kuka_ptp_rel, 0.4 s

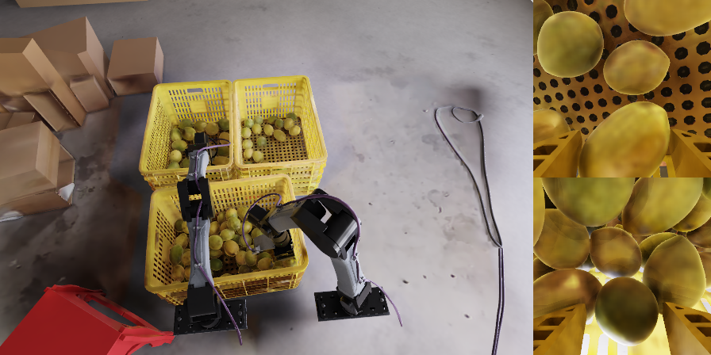R joints 44 114 53 -34 10 -51, 218 -37 141, 5 -19 -98, 99 11 3, 56. L joints 3 174 152 -56 -8 19, 580 267 84, 20 15 -97, -23 -95 -20, 62. Camera -135 43 1158, 54 -3 -84, -8 -100 -1

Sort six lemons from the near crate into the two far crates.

L: PTP_REL {A1 -0.07, A2 -0.44, A3 -1.03, A4 0.74, A5 -0.17, A6 0.17}
L: GRIP(38.8)
